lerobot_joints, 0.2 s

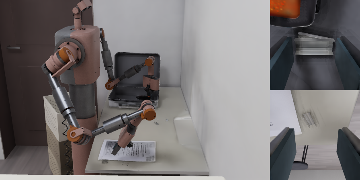R joints 129 -57 -105 -83 49 145 16, 283 -465 80, -53 0 -85, 1 -100 -1, 33. L joints -102 -95 101 -112 4 124 122, 411 381 34, 0 0 -100, -75 66 0, 34. Camera 518 -1776 879, -10 93 -34, 99 10 0
{"right_j1.pos": 128.5, "right_j2.pos": -57.1, "right_j3.pos": -105.5, "right_j4.pos": -83.3, "right_j5.pos": 48.6, "right_j6.pos": 145.0, "right_j7.pos": 15.6, "right_grip.pos": 42, "left_j1.pos": -101.7, "left_j2.pos": -95.4, "left_j3.pos": 100.7, "left_j4.pos": -112.0, "left_j5.pos": 3.8, "left_j6.pos": 124.1, "left_j7.pos": 121.7, "left_grip.pos": 43}

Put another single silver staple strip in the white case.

{"right_j1.pos": 128.5, "right_j2.pos": -57.1, "right_j3.pos": -105.5, "right_j4.pos": -83.3, "right_j5.pos": 48.6, "right_j6.pos": 145.0, "right_j7.pos": 15.6, "right_grip.pos": 42, "left_j1.pos": -102.9, "left_j2.pos": -95.6, "left_j3.pos": 100.7, "left_j4.pos": -112.9, "left_j5.pos": 3.8, "left_j6.pos": 126.2, "left_j7.pos": 121.7, "left_grip.pos": 44}
